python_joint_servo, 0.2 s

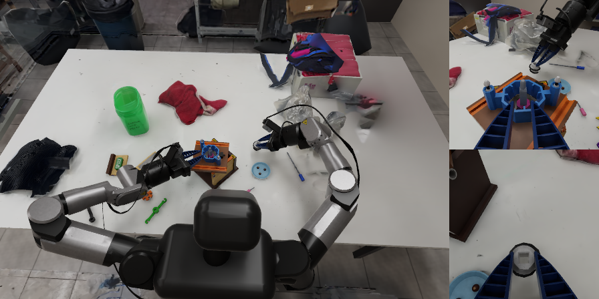R joints -90 -65 81 -58 38 -62 23, 550 -160 86, 26 67 -70, 93 -37 -1, 26. L joints 54 115 51 -137 -81 10 -87, 406 100 192, 60 -76 -24, -78 -63 4, 21. Camera -130 -32 1051, 55 3 -83, 5 -100 0
right.servo_j([-1.575, -1.134, 1.406, -1.010, 0.659, -1.079, 0.406])
right.gripper.move(0.026)
left.servo_j([0.940, 2.011, 0.889, -2.386, -1.411, 0.173, -1.517])
left.gripper.move(0.021)

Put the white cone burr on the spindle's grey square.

right.servo_j([-1.614, -1.165, 1.415, -1.074, 0.675, -1.059, 0.466])
right.gripper.move(0.000)
left.servo_j([0.986, 2.002, 0.877, -2.361, -1.667, 0.254, -1.717])
